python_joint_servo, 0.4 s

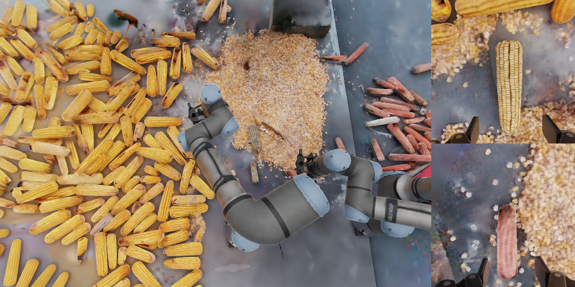R joints -19 -80 -133 -57 90 -8, 244 -13 107, 0 0 -100, 98 -20 0, 58. L joints -65 -98 -110 -62 90 -81, 513 401 132, 0 0 -100, 96 28 0, 76. Camera 124 416 1240, 25 -2 -97, -8 -100 0
right.servo_j([-0.335, -1.391, -2.317, -1.002, 1.571, -0.142])
right.gripper.move(0.058)
left.servo_j([-1.132, -1.716, -1.925, -1.075, 1.568, -1.419])
left.gripper.move(0.076)

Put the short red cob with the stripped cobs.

right.servo_j([-0.326, -1.534, -2.419, -0.757, 1.571, -0.106])
